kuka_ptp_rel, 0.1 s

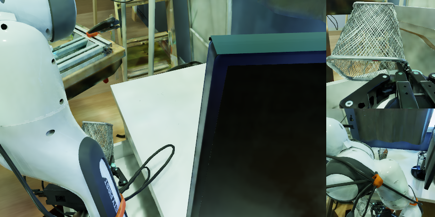R joints -16 88 -8 -72 38 74 1, 332 4 -85, -60 80 -8, 79 61 7, 5. Camera 717 -219 501, -48 55 -68, 75 66 0

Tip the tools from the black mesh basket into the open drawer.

PTP_REL {A1 0.74, A2 -3.10, A3 -0.32, A4 -3.74, A5 -0.43, A6 2.34, A7 -2.21}
GRIP(0.2)
